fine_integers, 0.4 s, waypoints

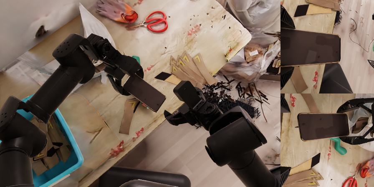R 364 -64 188, 33 43 -84, 79 -61 0, 94. L 419 83 137, -29 -50 -82, -87 50 1, 75. Camera 179 36 1074, 22 2 -97, 11 -99 0
36407,-6410,18819,-25018,-12374,-7448,9440,41913,8310,13698,12889,-22296,4042,7451

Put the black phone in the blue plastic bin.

37602,-18076,21246,-26551,-7892,-9841,9440,39309,16634,18400,12616,-22590,4570,5692
